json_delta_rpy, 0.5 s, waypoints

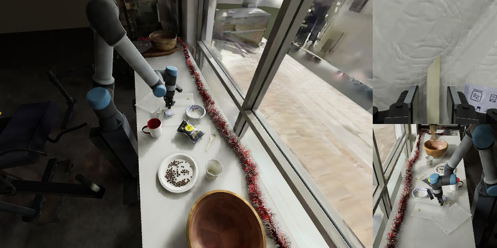R 383 124 29, -18 -8 -98, 41 -91 0, 26. Camera 319 -729 836, 15 62 -77, 97 -23 0

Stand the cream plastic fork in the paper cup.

{"arm": {"position": {"x": -2.5, "y": -0.9, "z": -3.9}, "rotation": {"roll": -0.2, "pitch": 0.6, "yaw": 0.6}, "grip": 0.00}}
